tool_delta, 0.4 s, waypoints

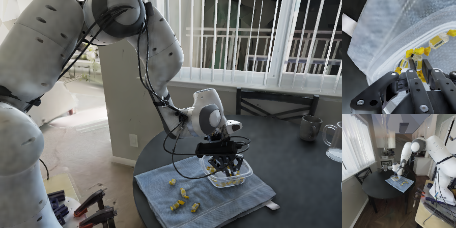R 225 569 682, 34 93 -17, -83 38 40, 14. Camera 602, 0 42 91, 100 0 0

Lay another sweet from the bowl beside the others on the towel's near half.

R518515397490498486486
